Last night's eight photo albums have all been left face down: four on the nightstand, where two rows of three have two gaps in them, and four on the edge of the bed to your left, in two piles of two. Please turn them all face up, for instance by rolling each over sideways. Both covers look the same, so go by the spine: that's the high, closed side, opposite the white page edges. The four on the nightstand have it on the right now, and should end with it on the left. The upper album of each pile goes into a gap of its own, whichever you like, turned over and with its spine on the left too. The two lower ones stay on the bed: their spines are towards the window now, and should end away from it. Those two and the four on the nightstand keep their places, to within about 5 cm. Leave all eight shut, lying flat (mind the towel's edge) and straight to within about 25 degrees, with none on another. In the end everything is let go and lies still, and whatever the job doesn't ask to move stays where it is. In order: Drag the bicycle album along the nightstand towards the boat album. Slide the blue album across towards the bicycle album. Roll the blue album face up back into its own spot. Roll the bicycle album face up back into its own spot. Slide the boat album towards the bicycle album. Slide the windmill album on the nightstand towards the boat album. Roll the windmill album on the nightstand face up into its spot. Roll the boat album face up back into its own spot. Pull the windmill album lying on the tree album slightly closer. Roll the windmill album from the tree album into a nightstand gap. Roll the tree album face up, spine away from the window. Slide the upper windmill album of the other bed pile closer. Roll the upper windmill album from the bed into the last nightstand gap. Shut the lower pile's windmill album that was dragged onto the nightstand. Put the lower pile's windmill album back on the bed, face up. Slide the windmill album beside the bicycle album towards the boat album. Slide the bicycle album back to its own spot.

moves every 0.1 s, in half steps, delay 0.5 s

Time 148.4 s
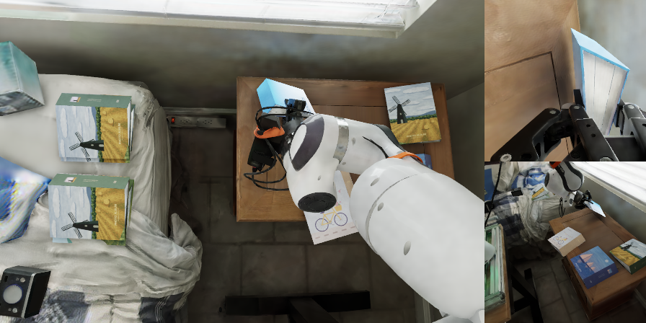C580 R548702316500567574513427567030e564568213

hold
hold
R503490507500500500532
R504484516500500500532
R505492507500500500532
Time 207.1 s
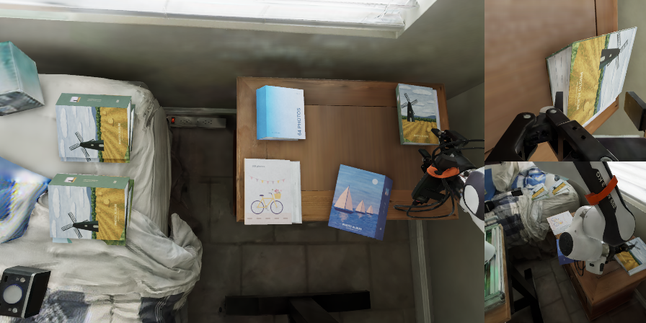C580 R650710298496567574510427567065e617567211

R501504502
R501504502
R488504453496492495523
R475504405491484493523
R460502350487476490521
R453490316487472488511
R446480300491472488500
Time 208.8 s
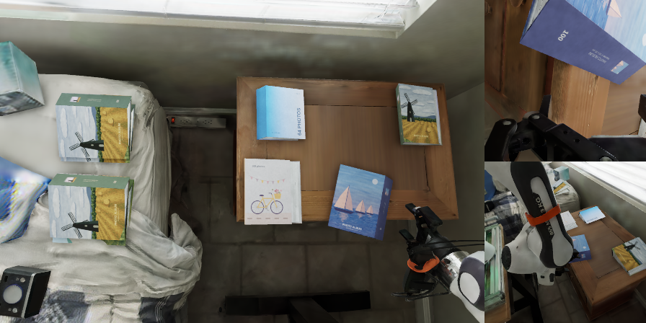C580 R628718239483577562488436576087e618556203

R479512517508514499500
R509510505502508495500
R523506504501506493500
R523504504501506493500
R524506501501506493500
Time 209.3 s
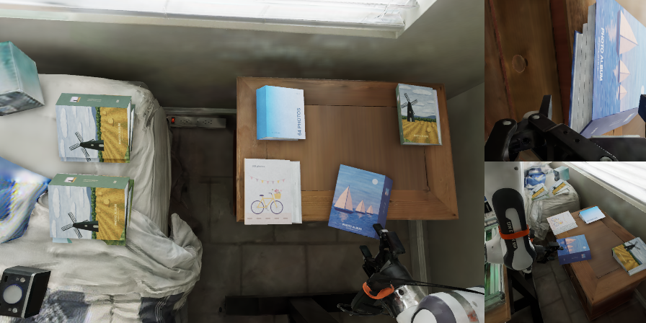C580 R603720235487563576512425565087e619560206

R520506501500504494500
R514506499
R506506498
R500504500
R496504500
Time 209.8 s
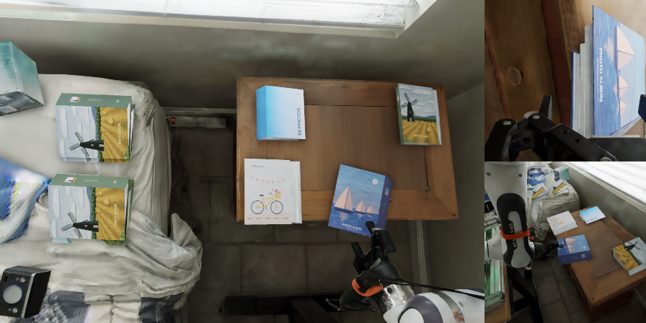C580 R603720236489562577513424563087e618563208

R496502500
hold
hold
hold
hold
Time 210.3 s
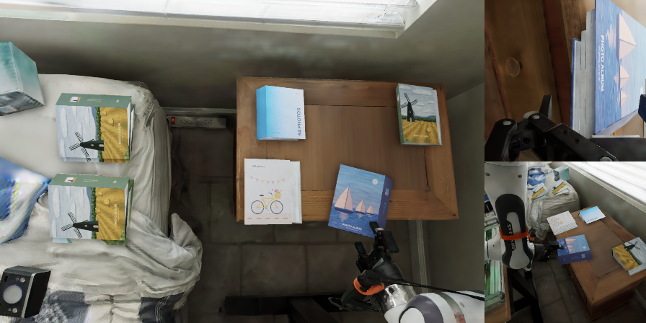C580 R605721236491563577512424563087e618563208

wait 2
R498504516
R497510531
R494518545
R487526553
R483526550e510522509
R484526545495500504500e515518505
R490520530493500505500
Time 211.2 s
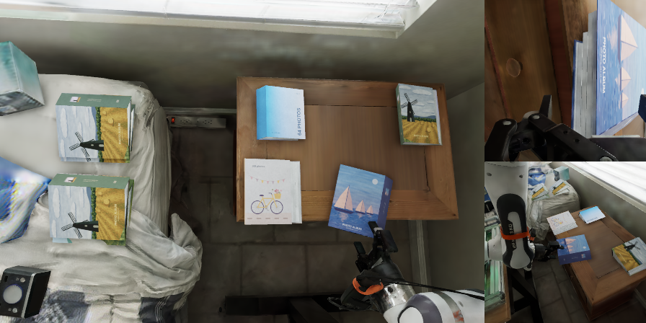C580 R605721237492562578512423563087e617564209

R497514514494502502500
R501512504494502502500
R501508497494502502500
R499508496494502502500
R497506499494500502500
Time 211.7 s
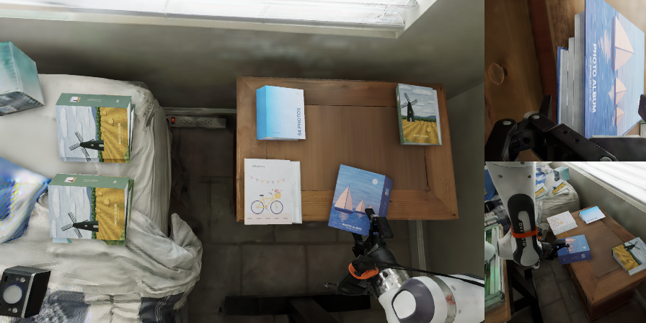C580 R603724246491561579511422561087e617566211

R497504499
hold
hold
hold
hold
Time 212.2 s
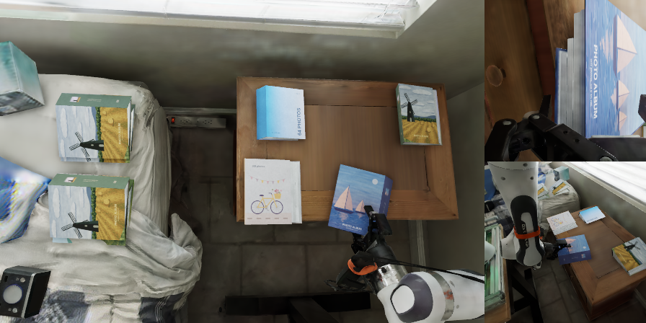C580 R604725246491562578513423562087e618567211

hold
R500490494500500500460
R500482489500500500460
R500464485500500500460
R502444482500500500460
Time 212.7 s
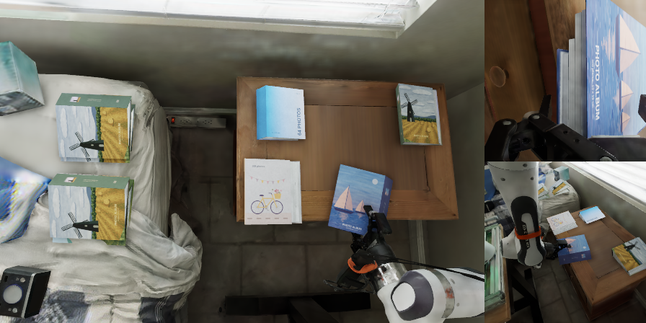C580 R604725246491563577513424563087e619567210

R505412491502500499460e490412442
R507388501500500500460e476388423
R513364527500498500460
R520346550500498500460
R540342553508502514460
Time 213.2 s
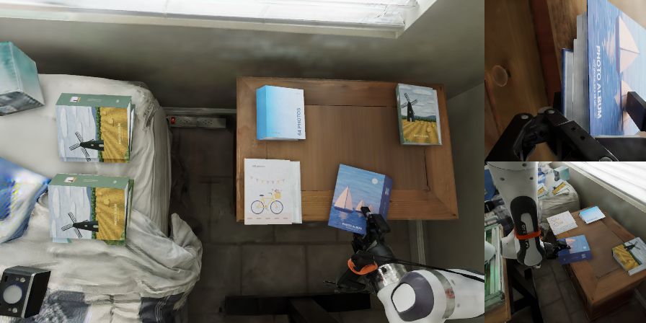C580 R604724245492563577513424563063e619564208

R557344546515504526462
R576362528512526558469
R587378513507546583474
R576398508503562604474
R560410510498570615474
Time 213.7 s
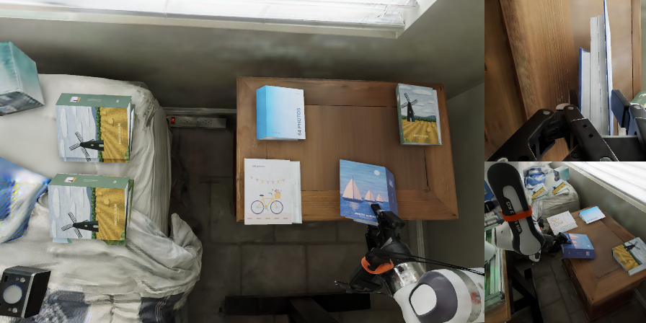C580 R607705252491562578512423563031e616549197

R539426512494574621490
R527438515491574624490
R523454515489576625490
R524468512487578624490
R524482512486582622490
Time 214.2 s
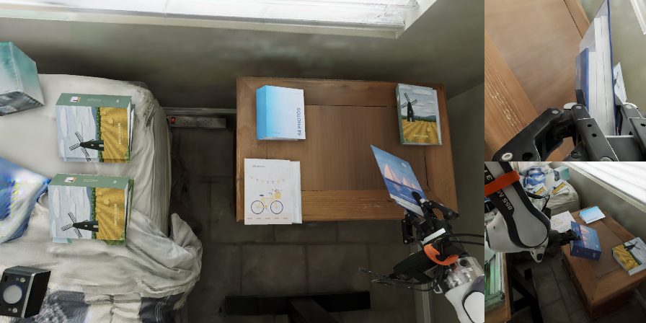C580 R624687257488554583559437550027e615538182

R525492509485582620490
R526502511487586617490
R529510512485590614490
R529524514488596610490
R528536517489598608490
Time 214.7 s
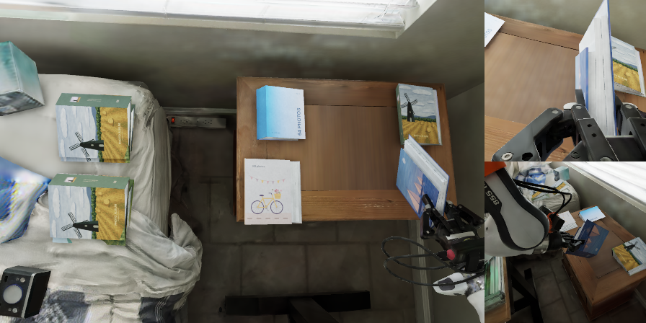C580 R630682257491553584599501510027e616536178

R530548522492596600490e529532536
R532558526493594591490e537542543
R532568541494574567490
R528574554497556546490
R516556552498534529490
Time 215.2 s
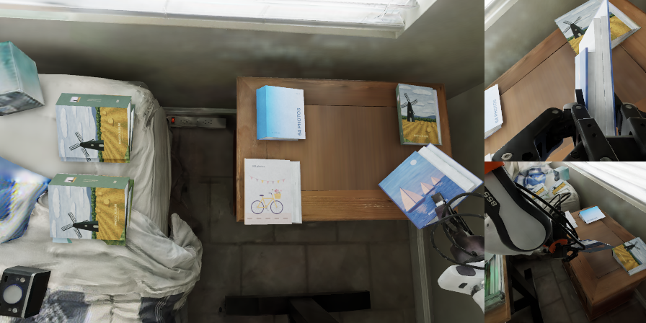C580 R636685257500559580568559456027e619537178

R509538539500520517490
R504520526502510510490
R504504520503508507490
R504498516502506506490
R501496514502506506490
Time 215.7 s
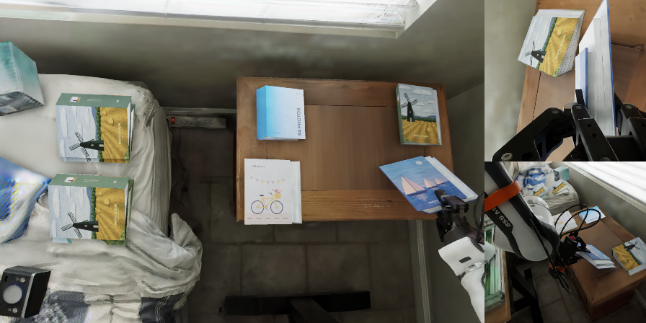C580 R642695260511565575517573434027e625543183

R501496513503504503490
R499498509
hold
hold
hold
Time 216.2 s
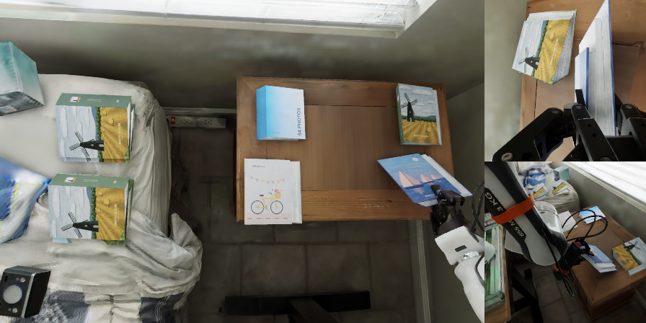C580 R643698263511566574512573433026e627546186

hold
hold
hold
hold
hold
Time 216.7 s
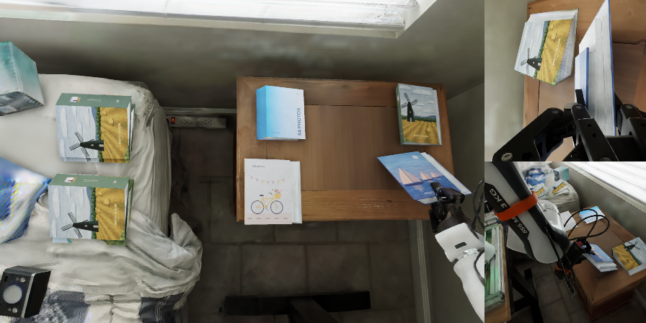C580 R642698264511566574510574433026e627547187

hold
hold
hold
hold
R500492504500500500535
R500484515500500500535
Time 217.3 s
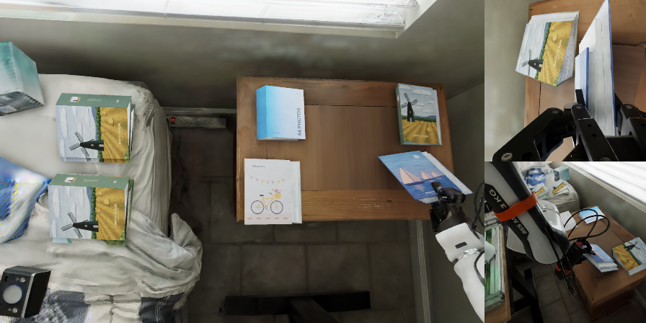C580 R643697264511565575510574434026e627547187

R501496504500500500535
R503508492500500500527
R505532474498500501518
R508554456498500501508
R509578447
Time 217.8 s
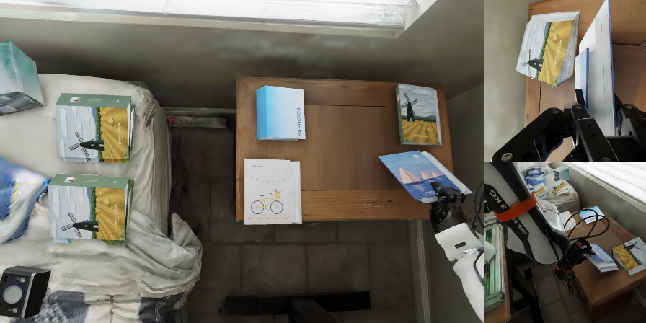C580 R643697264511565575510574434034e627547187

R506592446e546558529
R504588455e542560530
R499580466497494499500
R496558474497492499500
R497538477497490499500
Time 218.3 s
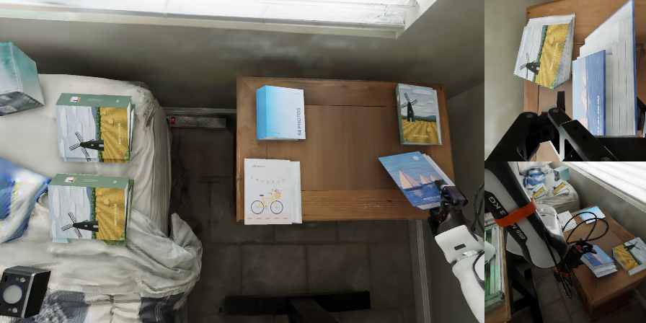C580 R644701261513565575508575434062e629549188

R500518474499490498500
R503504469499492498500
R504480462499492498500
R503458454499494498500
R500456461499494498500
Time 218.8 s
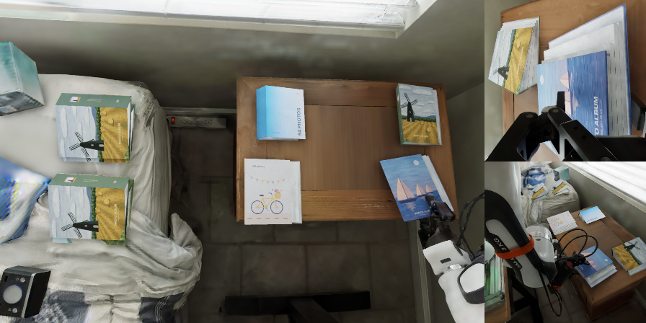C580 R646714253513565575507575434062e635557191

R498458473
R493468483
R489478489500494500500
R487486490499494503500
R493490492
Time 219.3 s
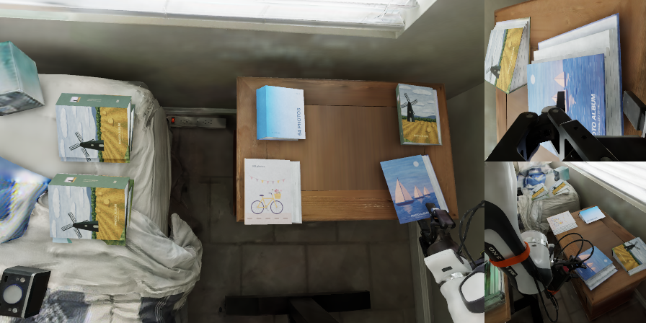C580 R648713248513565575508574434062e636557190

R496494495
R500496496
hold
hold
hold
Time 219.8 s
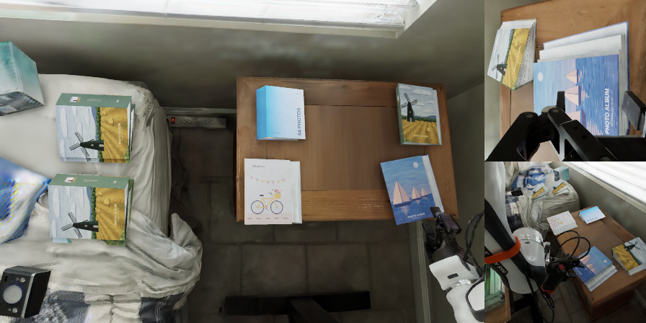C580 R647710246512565575511574434062e635553187

hold
hold
hold
hold
R501502504
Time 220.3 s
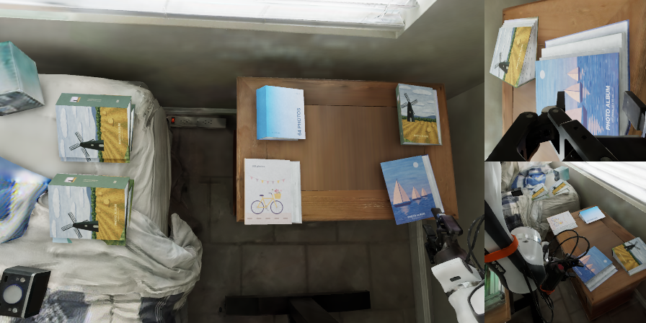C580 R647709246511565575510575434062e634552187

R501502504
R501500504
R500500504
R500502504
hold
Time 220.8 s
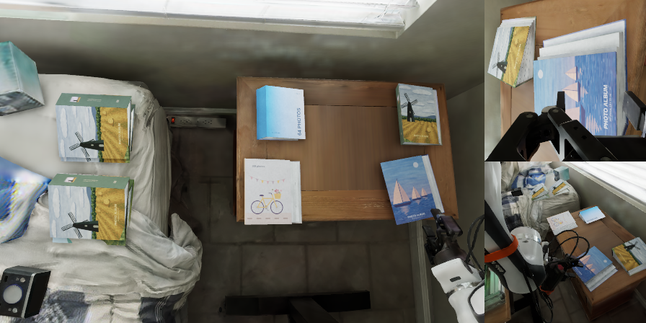C580 R647709245511565575510574434062e634552187

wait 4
R500478500500500500485
R500452500500500500485
R454454508497490510487
R406458514495480519500
R353472515488472530500
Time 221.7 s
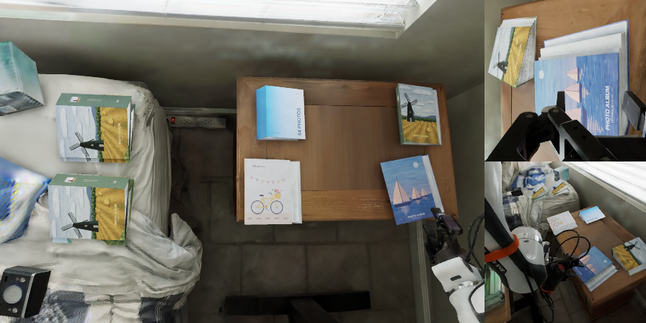C580 R647709246511565575510574434062e634552186

R321484515484468536500
R304490516480468536500
R299494515477470535500
R299494514477472529500
R300496511477472524500
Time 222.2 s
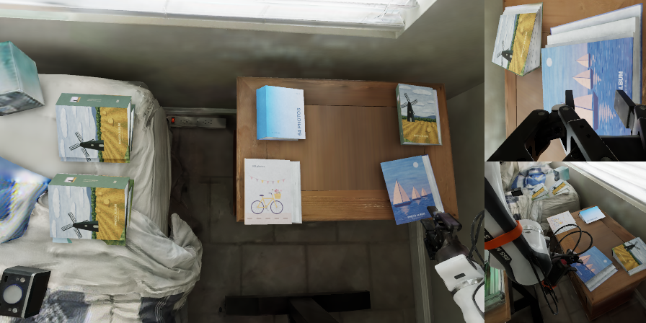C580 R638705248500568573509573432046e630549186

R304496509480472519500
R306500511481472516500e432508551
R307502508483472511500e429512554
R305506507486470508500
R301506504490468506500
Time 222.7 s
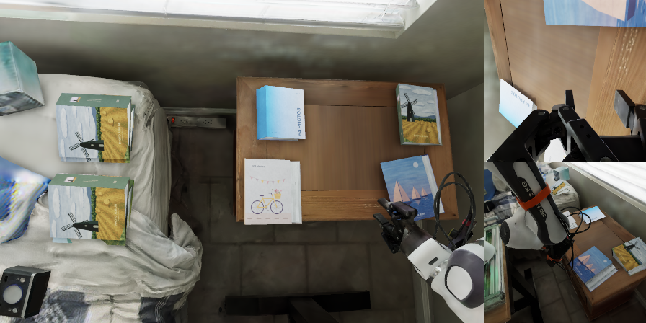C580 R601704252471574560508565424046e622547191

R301506502493468505500
R304508499499466503500
R304508499503464503500
R305508498511460500500
R305506498517456500500e407536543
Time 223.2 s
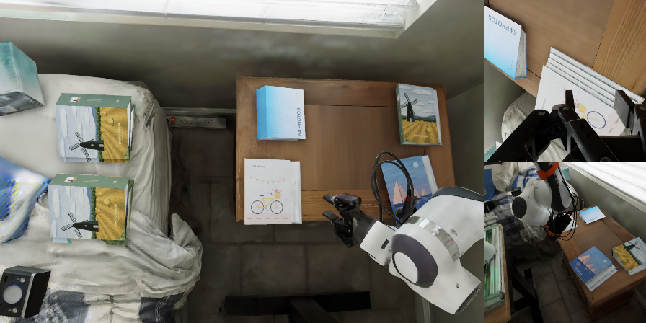C580 R565702253455577545520558421046e610547198

R305506496523452499500
R306506493529450497500
R308506495538446498500
R311508496545446499500
R312508498553444503500
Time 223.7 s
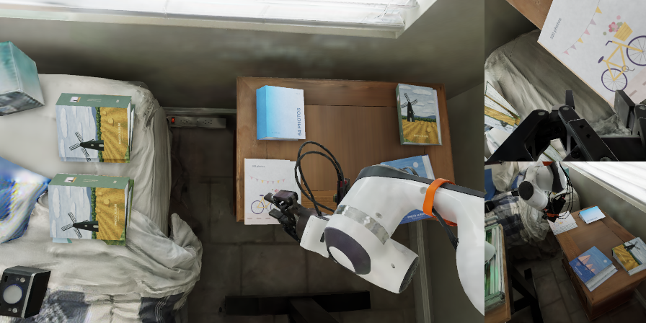C580 R528699253443575534537561430046e594550205

R310506498559442507500
R319504499561444508500
R328504500565446511500e405552505
R354506502558452511500
R375508500552458512500
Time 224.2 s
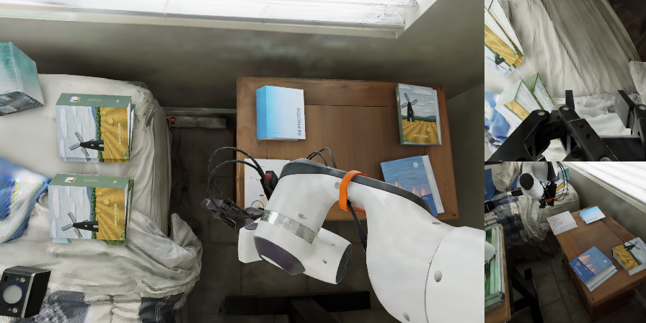C580 R491695250432568527557572462046e577555207

R422514503536472509500
R458518508524484506500
R484522509515494505500
R493520509510496504500
R493518505509498505500
